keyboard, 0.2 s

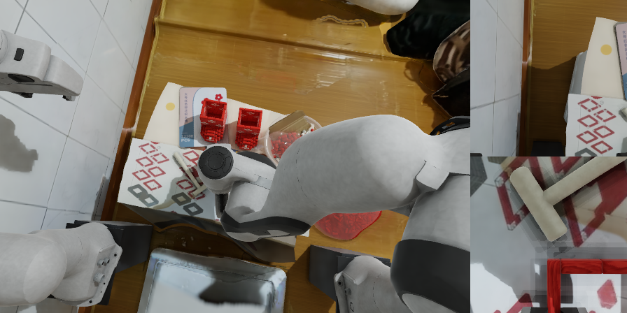R -36 781 116, 0 100 -1, -6 1 100, 7. L -391 493 263, 1 100 2, 100 -1 -8, 78. Camera 806, 0 97 25, 100 0 0

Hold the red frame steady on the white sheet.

R> d3 r1 w1 q8 x7
